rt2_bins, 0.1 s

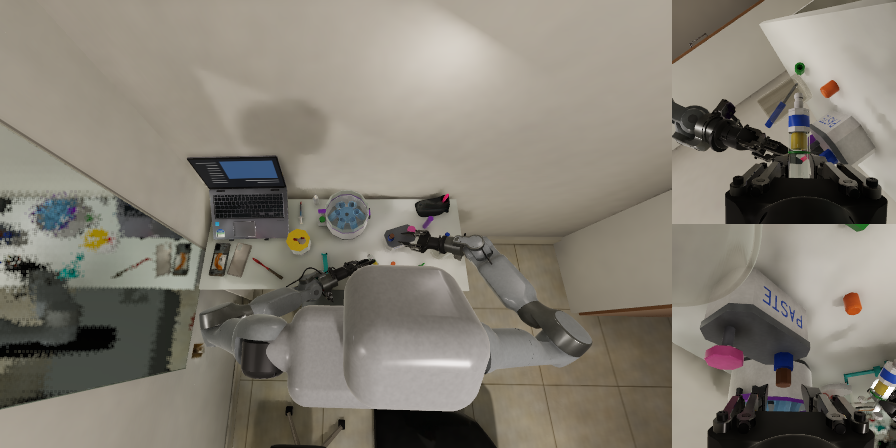R 418 -210 124, 32 76 -56, -92 39 -1, 39. L 320 -81 111, 42 -90 -12, 48 33 -81, 24. Camera 29 41 1296, 36 2 -93, 2 -100 -2

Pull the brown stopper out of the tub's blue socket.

0 130 131 125 128 128 128 141 128 128 128 128 128 128 255
